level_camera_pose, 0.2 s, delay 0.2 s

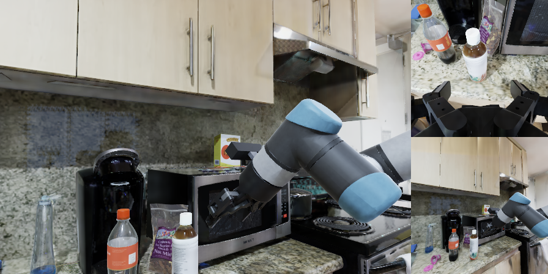R 45 149 556, -48 71 52, 76 4 65, 85. Camera 365, 0 -5 100, 100 0 0
R511537389452571552576504565085

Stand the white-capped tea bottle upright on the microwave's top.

R500544394443557558571500570085
